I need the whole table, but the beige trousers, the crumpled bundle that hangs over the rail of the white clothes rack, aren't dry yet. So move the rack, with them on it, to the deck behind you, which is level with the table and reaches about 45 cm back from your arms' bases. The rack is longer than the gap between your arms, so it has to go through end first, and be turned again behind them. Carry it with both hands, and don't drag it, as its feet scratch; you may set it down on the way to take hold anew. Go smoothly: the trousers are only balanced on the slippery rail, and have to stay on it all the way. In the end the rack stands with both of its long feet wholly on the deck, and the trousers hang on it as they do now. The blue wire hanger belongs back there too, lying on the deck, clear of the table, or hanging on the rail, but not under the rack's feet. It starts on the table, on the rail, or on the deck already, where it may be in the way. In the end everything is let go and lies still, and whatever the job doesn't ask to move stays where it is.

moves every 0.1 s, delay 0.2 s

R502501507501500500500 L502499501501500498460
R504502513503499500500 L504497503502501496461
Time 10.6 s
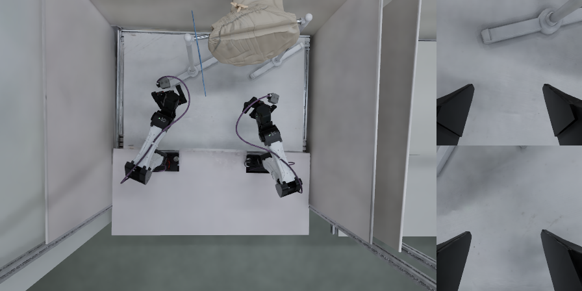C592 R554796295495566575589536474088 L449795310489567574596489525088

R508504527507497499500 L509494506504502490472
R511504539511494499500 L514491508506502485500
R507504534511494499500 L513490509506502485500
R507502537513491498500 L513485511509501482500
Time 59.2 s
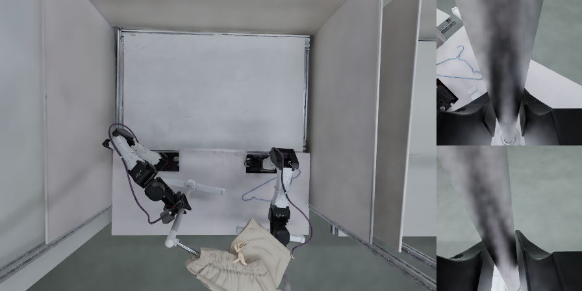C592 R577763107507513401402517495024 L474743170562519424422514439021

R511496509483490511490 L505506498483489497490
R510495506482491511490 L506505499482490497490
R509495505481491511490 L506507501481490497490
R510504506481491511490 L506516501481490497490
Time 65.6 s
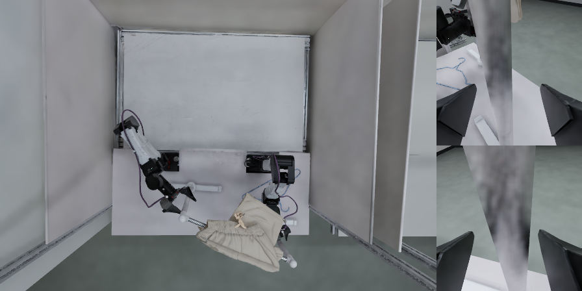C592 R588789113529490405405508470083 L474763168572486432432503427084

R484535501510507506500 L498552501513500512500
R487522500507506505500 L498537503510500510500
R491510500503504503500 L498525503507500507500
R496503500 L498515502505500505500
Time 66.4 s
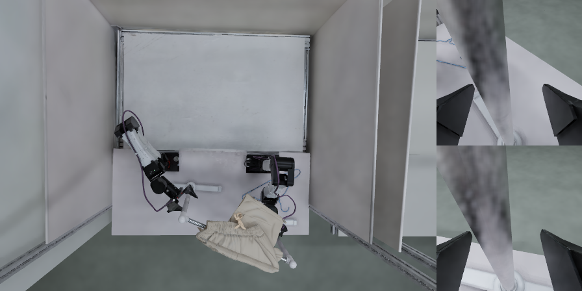C592 R583800114522502403403506478086 L474780168573507432432505427087

R504489526497499499500 L486482519
R504490522 L488479518
R503495518 L490480515
R503500519 L489482515
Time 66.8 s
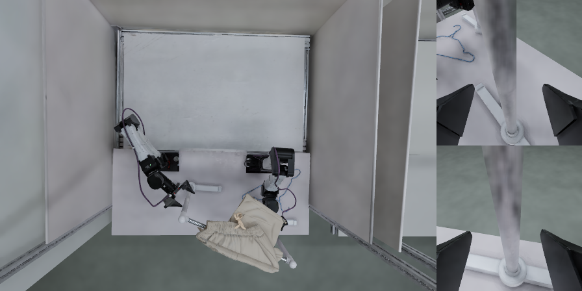C592 R584799123522501402403505478086 L470779173573507432432505427087

R503499517 L490480513
R503498513 L492480512498500498500
R503499509 L494481509498499498500
R502499508 L495481509497499498500
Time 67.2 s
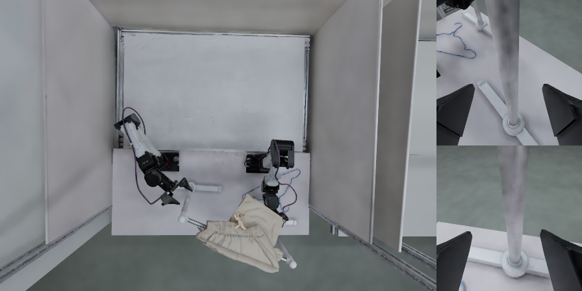C592 R584799128522501402403505478086 L467778177572509432431506428087

R503499509 L495479509497499497500
R503498510 L495478511496499497500
R503497510 L495477511496499497500
R503498507 L496478509496499497500
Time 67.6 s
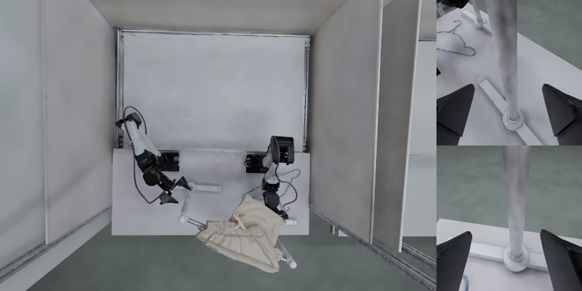C592 R584799131522501402402505478086 L466778178572510431431506428087

R502499504 L498481507497499497500
R503499502 L499482505497499497500
R502499501 L499482504497499497500
R503498501 L499481504496500497500
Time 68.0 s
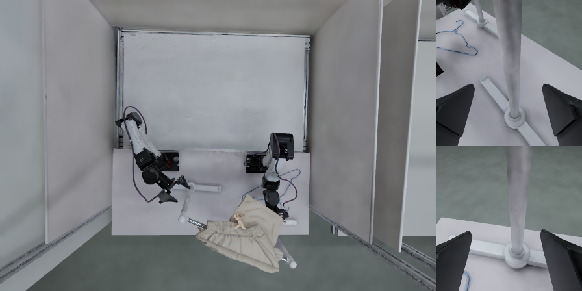C592 R585799132522501402402505479086 L465777180573510432431506428087

R503497501 L499480504496500497500
R503497501 L499482503496500497500
R502497500 L499489502497500498500
R502498500 L499496500
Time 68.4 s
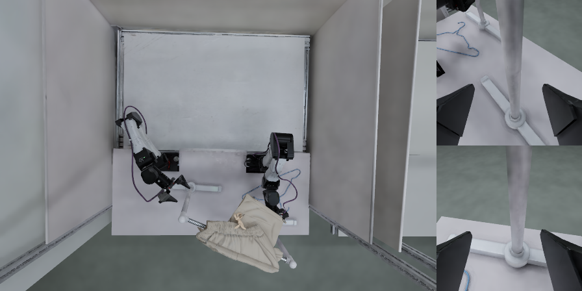C592 R585799132522502402402505479086 L465774181573508432432506427087

R501499500
R502499500
R501499500
R502498500
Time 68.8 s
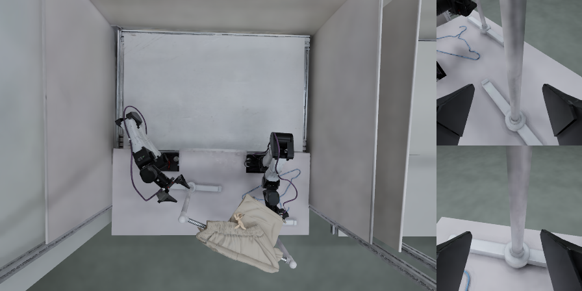C592 R585799133522501402402505479086 L465772181573507432432505427087

R501498500
hold
hold
hold
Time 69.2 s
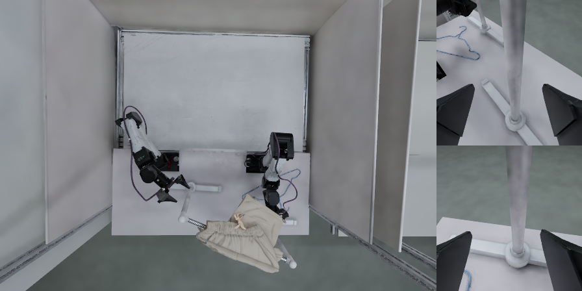C592 R585799133522501402403506478086 L465772181573506432432505427087

hold
hold
hold
hold
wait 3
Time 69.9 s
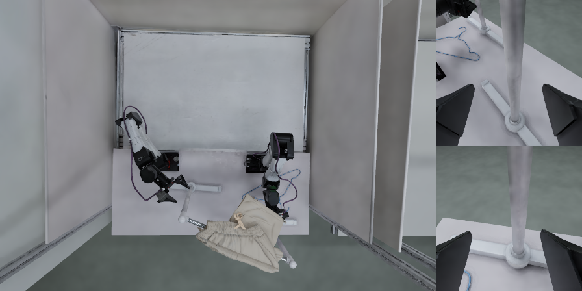C592 R585799133522501402403506478086 L465772181573506432432505427087

done
